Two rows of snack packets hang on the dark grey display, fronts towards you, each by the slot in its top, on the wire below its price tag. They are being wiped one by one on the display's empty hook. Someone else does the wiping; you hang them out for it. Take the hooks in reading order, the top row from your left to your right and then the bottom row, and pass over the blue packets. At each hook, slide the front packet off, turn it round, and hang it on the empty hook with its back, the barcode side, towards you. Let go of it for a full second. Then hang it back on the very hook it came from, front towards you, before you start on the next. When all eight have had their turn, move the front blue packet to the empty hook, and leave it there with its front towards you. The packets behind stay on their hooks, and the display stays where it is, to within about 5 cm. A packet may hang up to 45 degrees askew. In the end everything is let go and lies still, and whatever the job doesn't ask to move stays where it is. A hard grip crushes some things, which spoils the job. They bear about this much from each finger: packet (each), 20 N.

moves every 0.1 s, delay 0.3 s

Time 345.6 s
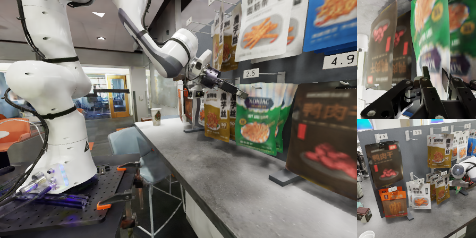C512 R563515382579550464542500591023e423419374

hold
hold
hold
hold
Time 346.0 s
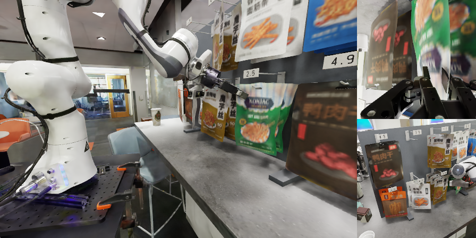C512 R563515381579550464542500591023e423419374

hold
hold
hold
hold
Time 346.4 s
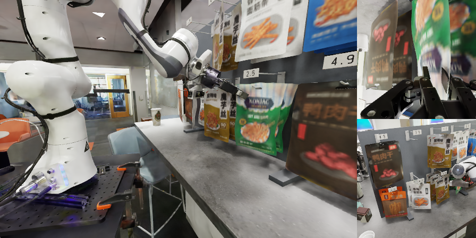C512 R563515381579550464542500591023e423419374

hold
hold
hold
R500500501501500500494
